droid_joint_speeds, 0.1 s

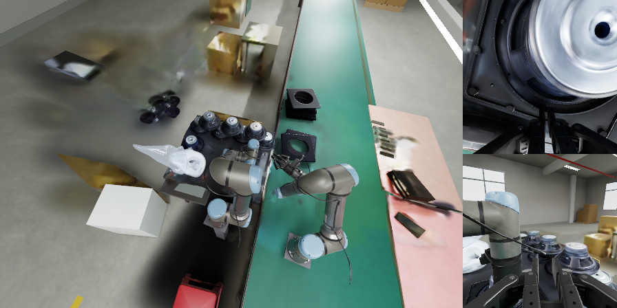R joints -55 -124 -130 73 120 -1, 475 52 250, 44 90 0, 90 -44 0, 23. L joints -83 -98 -129 -43 88 -103, 442 195 48, 0 -1 -100, 94 35 0, 7. Camera -263 91 1304, 51 19 -84, 37 -93 1

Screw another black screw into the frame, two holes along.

[0.00, 0.00, 0.00, 0.00, 0.00, 0.00, 0.72, 0.00, -0.02, -0.01, 0.03, 0.00, 0.00, 1.00]
